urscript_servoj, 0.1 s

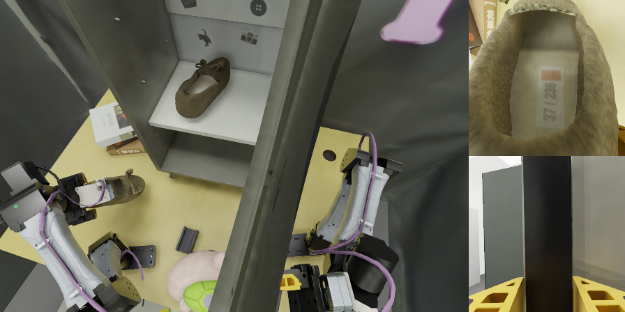R joints 153 56 47 54 54 -39, -156 -78 482, 0 91 41, 100 0 0, 29. L joints 37 43 59 -83 16 110, 138 355 215, 47 0 -88, -86 -24 -45, 73. Camera -153 -39 889, 50 -3 -86, -7 -100 0
servoj([2.6649, 0.9766, 0.8138, 0.9405, 0.9428, -0.6758]) # right
rq_move(174) # right
servoj([0.6432, 0.7532, 1.0295, -1.4485, 0.2849, 1.9119]) # left
rq_move(56) # left

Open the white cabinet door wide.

servoj([2.7186, 0.9475, 0.8035, 0.9650, 0.9590, -0.7337]) # right
rq_move(255) # right
rq_move(168) # left
